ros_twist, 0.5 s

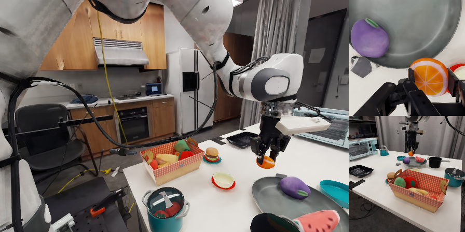R 644 -173 146, 1 3 -100, -88 47 1, 46. Camera 120 -323 440, 60 76 -26, 78 -63 -3

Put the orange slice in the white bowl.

twist: {linear: {x: -0.081, y: 0.179, z: -0.029}, angular: {x: 0.00, y: 0.00, z: 0.01}}
gripper: {position: 0.006}
